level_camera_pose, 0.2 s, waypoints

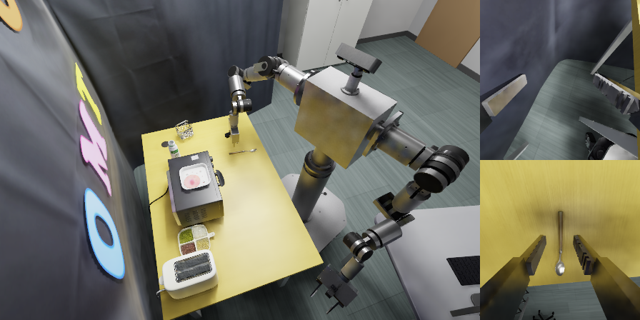R -41 1175 1058, -3 100 -2, -17 1 99, 33. L 346 1212 173, -55 67 -50, -64 3 76, 78. Base. Camera 1283, 0 79 62, 100 0 0
R490794515497600498483501599033 L586803293445567450436503576078 B500500500

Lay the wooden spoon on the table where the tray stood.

done
